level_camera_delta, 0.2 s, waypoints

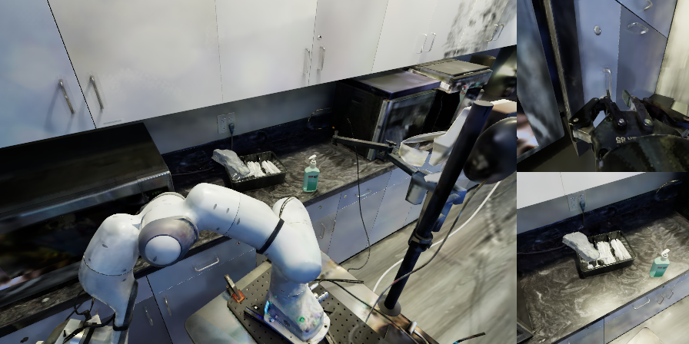R -589 958 422, -38 63 68, 30 78 -55, 36. Camera 1071, 0 57 82, 100 -1 0

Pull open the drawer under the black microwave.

R496498501502499500501
